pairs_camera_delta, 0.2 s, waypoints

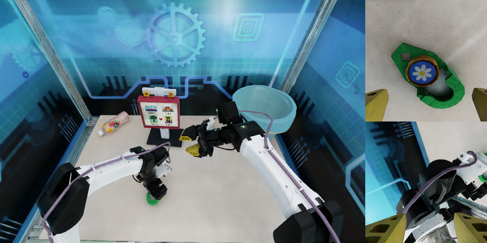R 9 81 623, -86 24 45, 43 81 39, 46. L -131 294 770, 3 70 71, 72 48 -51, 84. Camera 807, -1 -69 -72

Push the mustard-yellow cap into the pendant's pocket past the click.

R: rotation rx=+0.1 ry=+0.0 rz=+0.0 grip=+1 | L: position x=-1 y=+0 z=-5 rotation rx=+2.7 ry=+12.3 rz=+11.5 grip=+9
